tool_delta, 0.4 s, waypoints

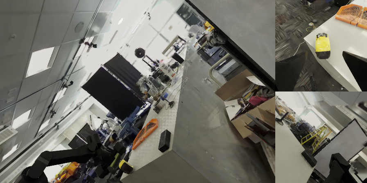R -435 231 794, -20 72 67, 96 0 29, 78. Camera 342, -8 7 99, 65 76 0

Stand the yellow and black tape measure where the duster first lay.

R501497503501501499499
